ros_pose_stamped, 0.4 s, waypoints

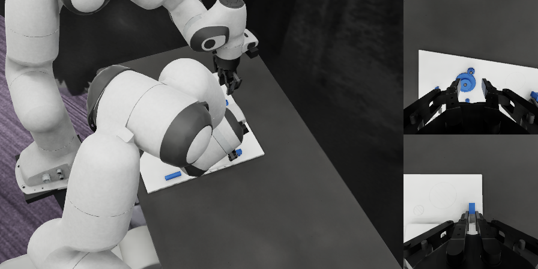R 473 60 36, 38 -2 -93, -4 -100 0, 11. L 547 263 104, 0 0 -100, 11 -99 0, 40. Camera 86 -585 1140, 24 54 -80, 91 -41 0
right_pose: {position: {x: 0.4734, y: 0.0601, z: 0.0364}, orientation: {x: 0.981, y: -0.017, z: 0.193, w: 0.005}}
right_gripper: {position: 0.0108}
left_pose: {position: {x: 0.5472, y: 0.2633, z: 0.1044}, orientation: {x: -0.999, y: -0.054, z: 0.000, w: 0.002}}
left_gripper: {position: 0.0401}

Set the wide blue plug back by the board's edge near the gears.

right_pose: {position: {x: 0.4734, y: 0.0601, z: 0.0384}, orientation: {x: 0.981, y: -0.014, z: 0.191, w: 0.003}}
right_gripper: {position: 0.0319}
left_pose: {position: {x: 0.5472, y: 0.2633, z: 0.1044}, orientation: {x: -0.999, y: -0.051, z: 0.003, w: -0.001}}
left_gripper: {position: 0.0351}
